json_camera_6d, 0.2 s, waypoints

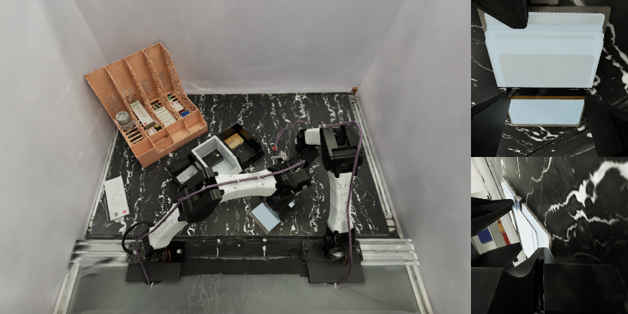R 190 133 1022, -69 69 19, 41 16 90, 0. L 146 192 972, 18 38 91, 65 64 -40, 85. Camera 962, -2 -51 -86
{"right": {"position": [0.190, 0.133, 1.022], "rotation": [-0.590, -0.701, 0.401, 0.414, 0.164, 0.896], "gripper": 0.000}, "left": {"position": [0.146, 0.192, 0.972], "rotation": [0.736, -0.664, 0.135, 0.654, 0.644, -0.398], "gripper": 0.085}}

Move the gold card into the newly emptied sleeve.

{"right": {"position": [0.190, 0.134, 1.027], "rotation": [-0.603, -0.704, 0.375, 0.413, 0.127, 0.902], "gripper": 0.000}, "left": {"position": [0.147, 0.189, 0.974], "rotation": [0.739, -0.658, 0.144, 0.653, 0.646, -0.396], "gripper": 0.080}}
